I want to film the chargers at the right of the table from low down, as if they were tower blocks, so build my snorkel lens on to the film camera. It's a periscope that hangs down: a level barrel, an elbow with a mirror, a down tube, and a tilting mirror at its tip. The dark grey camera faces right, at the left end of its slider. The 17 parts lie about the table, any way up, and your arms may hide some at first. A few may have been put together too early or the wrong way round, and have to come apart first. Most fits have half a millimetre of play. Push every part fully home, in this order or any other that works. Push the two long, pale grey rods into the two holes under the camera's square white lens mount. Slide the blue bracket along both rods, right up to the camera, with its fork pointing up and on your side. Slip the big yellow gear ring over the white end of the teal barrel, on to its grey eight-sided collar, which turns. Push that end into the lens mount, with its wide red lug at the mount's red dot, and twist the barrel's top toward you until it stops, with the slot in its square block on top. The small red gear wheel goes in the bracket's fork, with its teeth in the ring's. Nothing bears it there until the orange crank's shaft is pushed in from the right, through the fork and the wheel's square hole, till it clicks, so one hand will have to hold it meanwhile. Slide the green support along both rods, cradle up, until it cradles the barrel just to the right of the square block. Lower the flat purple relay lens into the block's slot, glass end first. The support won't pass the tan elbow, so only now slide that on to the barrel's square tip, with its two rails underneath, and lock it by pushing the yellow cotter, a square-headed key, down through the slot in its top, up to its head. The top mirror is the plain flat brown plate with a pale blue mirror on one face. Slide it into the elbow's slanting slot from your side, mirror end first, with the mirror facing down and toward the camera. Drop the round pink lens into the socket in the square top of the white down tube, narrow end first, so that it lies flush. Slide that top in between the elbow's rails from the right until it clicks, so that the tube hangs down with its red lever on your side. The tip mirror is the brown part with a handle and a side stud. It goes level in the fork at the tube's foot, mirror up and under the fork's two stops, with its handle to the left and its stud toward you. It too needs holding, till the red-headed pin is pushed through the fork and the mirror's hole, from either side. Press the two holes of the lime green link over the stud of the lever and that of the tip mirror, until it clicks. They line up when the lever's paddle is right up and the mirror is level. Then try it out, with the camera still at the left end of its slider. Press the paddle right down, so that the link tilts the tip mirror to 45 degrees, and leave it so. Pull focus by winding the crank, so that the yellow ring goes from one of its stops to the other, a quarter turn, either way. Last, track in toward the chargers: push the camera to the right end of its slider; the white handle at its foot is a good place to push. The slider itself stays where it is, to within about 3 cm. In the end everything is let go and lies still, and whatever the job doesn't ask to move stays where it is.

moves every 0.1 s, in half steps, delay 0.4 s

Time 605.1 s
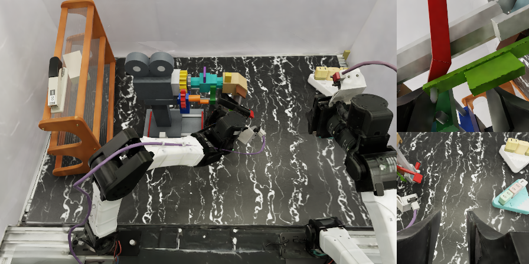C559 R568657360488539591599500513034 L510689396516527595460590481058

L508496501502504496500
L506494501
L506494501
L504496502
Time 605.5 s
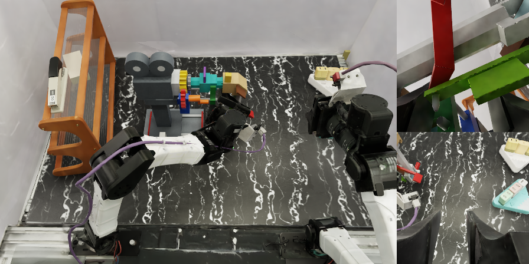C559 R568657360488539591599500513034 L510689398516527595460590482058

hold
hold
hold
hold
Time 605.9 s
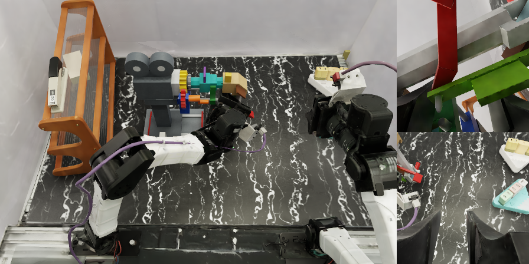C559 R568657360488539591599500513034 L511689398518526595461590482058

hold
L494502499
L490502499
L488502499
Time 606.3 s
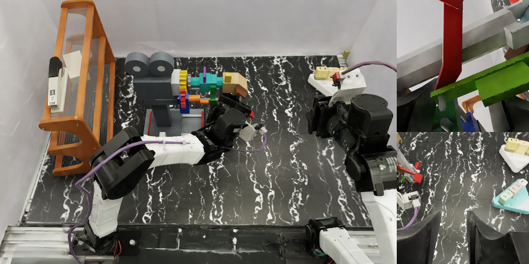C559 R568657360488539591599500513034 L511688398518525595462591483058

L486504498
L474504499500494502500
L464504500500488502500
L456504501500486502500
L456504501500484502500
L450504502500482502500
L444504502502480502500
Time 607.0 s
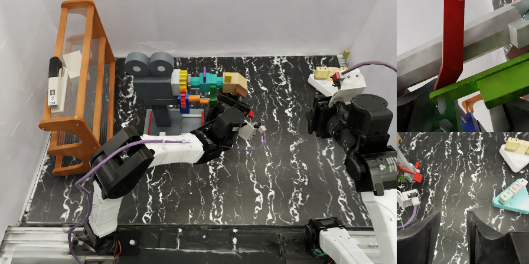C559 R568657360488540591599500513034 L510688399518525595462591483058

L438504503502476504500
L432504504502474504500
L428504504500472504500
L437506499500476504500
L439508499500476504500
L439506499500478504500
L441506499498478504500
L441508499498478504500
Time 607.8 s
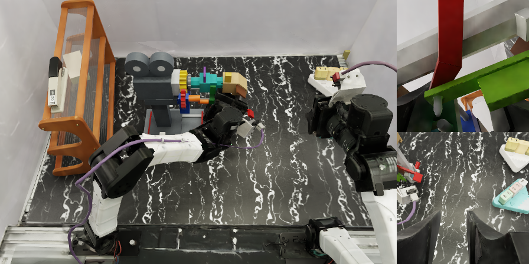C559 R568657360488540591599500513034 L508687400515524596463591483058

L441508499498478504500
L439506499498476504500
L441506499498478504500
L441506499498478504500
L473506491498490502500
L502506484496502502500
L524508479496510500500
L526506479496510500500
L528506481496508500500
L524502465496508500500
L522498449496508500500
L520498449496508502500
L514496444496506502500
L504492447
L498488450
L500488450
L501490460
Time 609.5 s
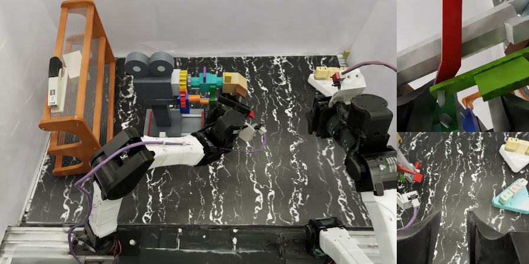C559 R568657360488540591599500513034 L511688397517524596462591484059

L502496464
L502502466
L502504466
L504506467
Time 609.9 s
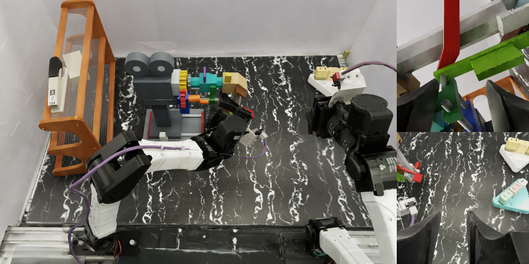C559 R568657360488540591599500513034 L511687393517525595461591483059

L505506473
L505502475
L505500477
L506498479
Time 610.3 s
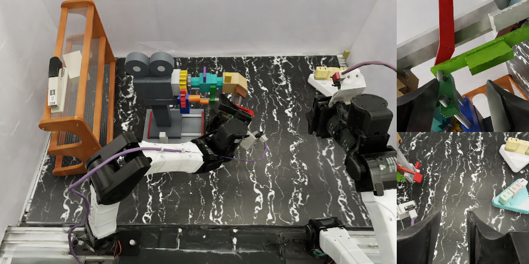C559 R568657360488540591599500513034 L510688391516525595461590483059

L506498479
L506498479
L506498479
L506496481
L505490487
L500488496
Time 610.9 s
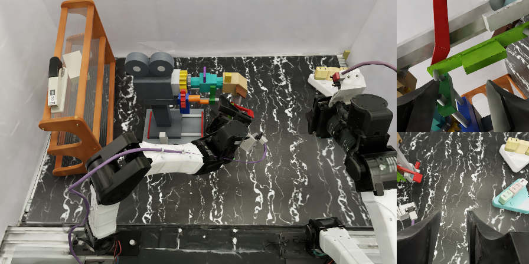C559 R568657360488540591599500513034 L510689390516526595460590483059

L498492500
hold
L500504502
L500504502
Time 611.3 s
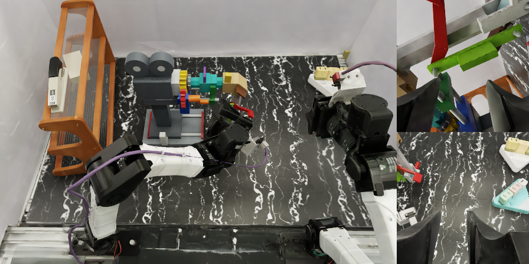C559 R568657360488540591599500513034 L511690387518526595461590483059

L500504502
L500504502
L500504500
L500504500
L500504502
L500504500
L500504500
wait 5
L496506502
L492506503
L488508503
L488504503
L488498503
L489492505
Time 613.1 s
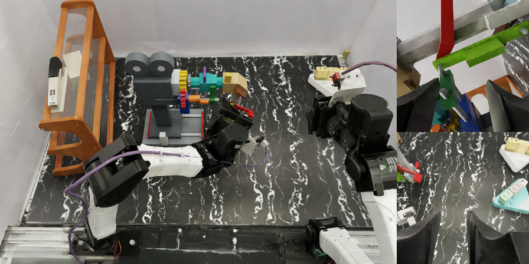C559 R568657360488540591599500513034 L511688387518525595462591483059

L483488508502496496500
L479482510504494496500
L475480511504492496500
L473480509504490496500
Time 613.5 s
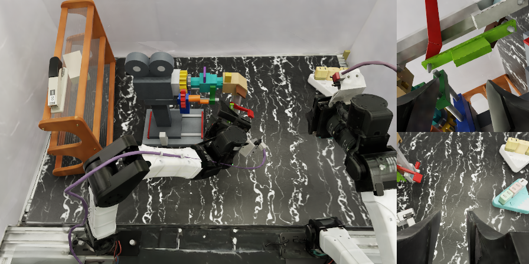C559 R568657360488540591599500513034 L510691387517527595460590482059

L471478509504488496500
L471478507506488495500
L473478507504488496500
L475478507504490496500
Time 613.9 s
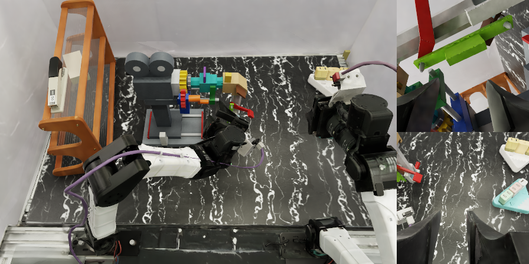C559 R568657360488540591599500513034 L508692387515527595460590481059

L477478507504490496500
L477478507504490496500
L477478507504490496500
L477478507504490496500
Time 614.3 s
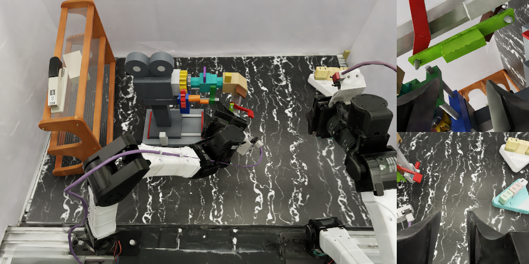C559 R568657360488540591599500513034 L507692388513526596460590481059

L477478507504490496500
L477480507504492496500
L479480506504492496500
L479480506504492496500
L479480506506490495500
L479480506506490495500
L504482502503500494500
L522482498503508494500
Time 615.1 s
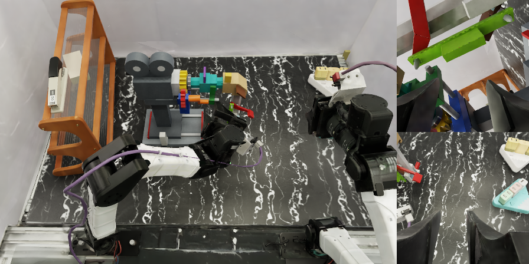C559 R568657360488540591599500513034 L506692388513527595460589481059

L536482494501512494500
L539482488501512494500
L540482483501510494500
L539478473501510494500
L537474470501510494500
L535472468501510494500
L535474468502510496500
L533474470502510496500
L533476470502512496500
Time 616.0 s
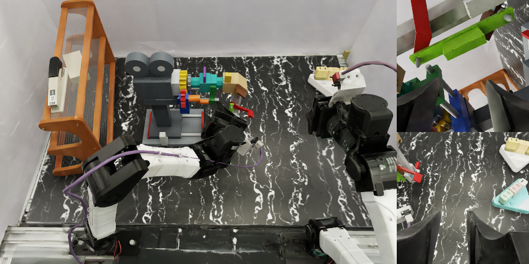C559 R568657360488540591599500513034 L507691387513527596460590480059

L535484470500512498500
L535496474498514500500
L536506478496514504500
L536512482494514505500
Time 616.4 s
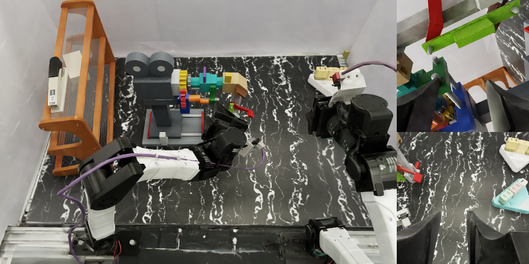C559 R568657360488540591599500513034 L507689384512525596462590481059

L536512482494514505500
L538512482494516505500
L538510484496516504500
L537508486496516502500
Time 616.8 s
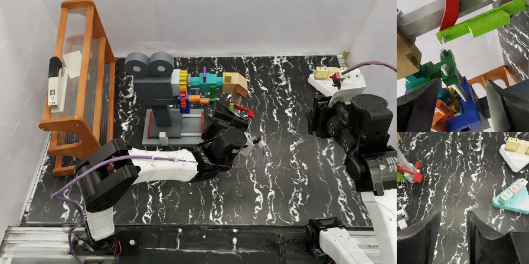C559 R568657360488540591599500513034 L506685383512523597465592482059

L529508493496512502500
L520506500498508502500
L512504503
L508502503
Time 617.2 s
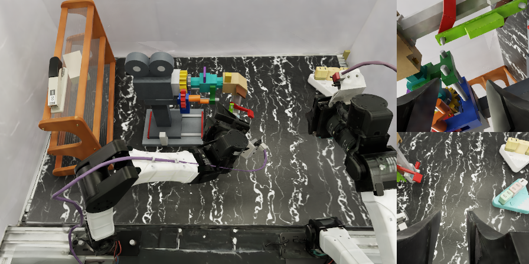C559 R568657360488540591599500513034 L508685381514524596463591482059

L504504502
L502506502
L502506502
L500506502
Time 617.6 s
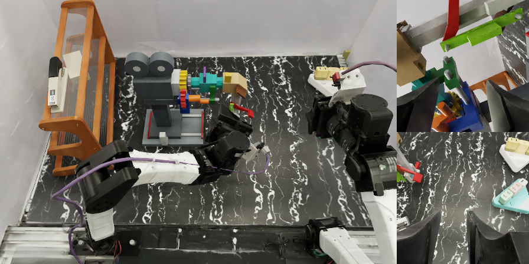C559 R568657360488540591599500513034 L510686380518525595463591483059

L500504502
hold
hold
hold
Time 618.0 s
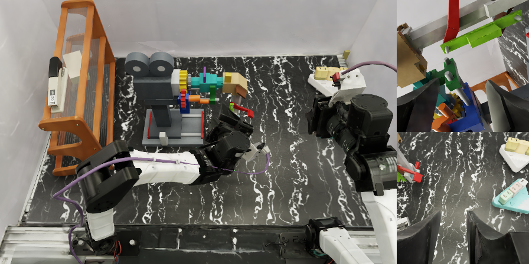C559 R568657360488540591599500513034 L511686380518525595462591483059

L497502512
L497506523
L495510529
L495508531
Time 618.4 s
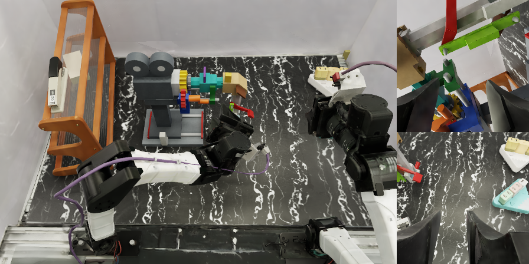C559 R568657360488540591599500513034 L511686380518526595461591483059

L493504531
L495500529
L497500527
L497502525
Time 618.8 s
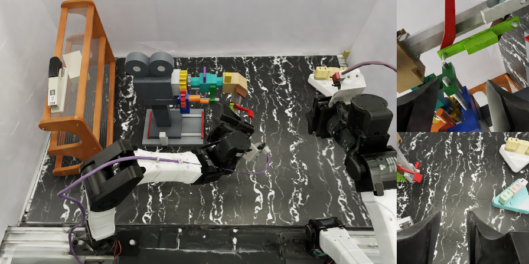C559 R568657360488540591599500513034 L512687381519525595461591483059

L495502525
L496502519
L496500515
L497498510
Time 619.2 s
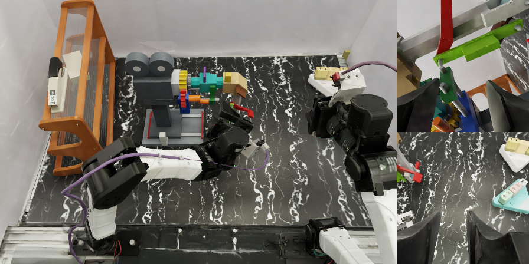C559 R568657360488540591599500513034 L511688385518525595461591483059

L495496509
L495496509
L495498507
L496498504
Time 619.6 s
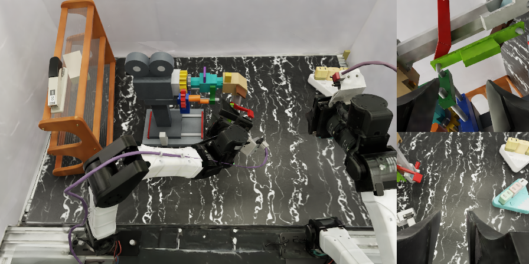C559 R568657360488540591599500513034 L511689387518525595461591483059

hold
hold
hold
L498498500
